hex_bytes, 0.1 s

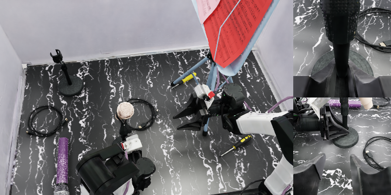R 117 827 474, -97 2 -22, -22 3 97, 39. L -77 942 442, -36 8 93, 93 3 36, 17. Camera 991, 0 82 57, 100 -1 0

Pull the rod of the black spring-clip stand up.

8008008008008008009298F08447CF7EE80D7D4FFF
